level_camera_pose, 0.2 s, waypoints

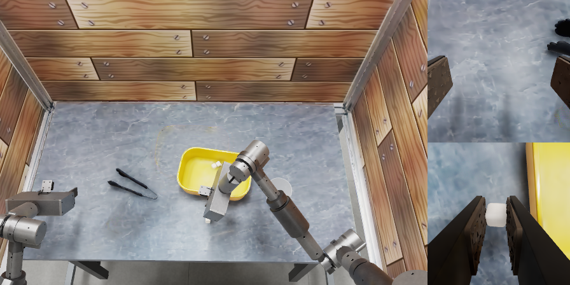R -21 1083 392, -25 96 8, 28 -1 96, 15. L -478 1041 412, 2 81 59, 100 -1 -1, 78. Camera 1188, -1 87 49, 100 1 0
R495771348475596508528499596015 L381760353502581559600499499078

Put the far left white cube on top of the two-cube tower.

R495777342474597500500500600010 L380761353502581559600499499078
